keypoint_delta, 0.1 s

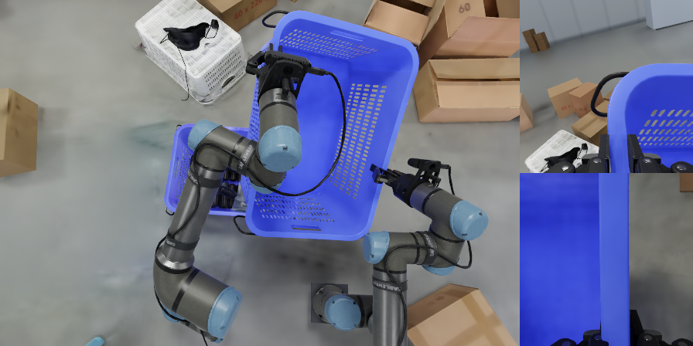R 355 852 253, -30 72 63, 93 36 3, 17. L 32 574 460, 1 30 95, 97 22 -8, 18. Camera 1549, -1 96 27, 100 1 0

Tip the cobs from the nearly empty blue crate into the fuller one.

R555484502526523486495508485 L534533503484509496518521493
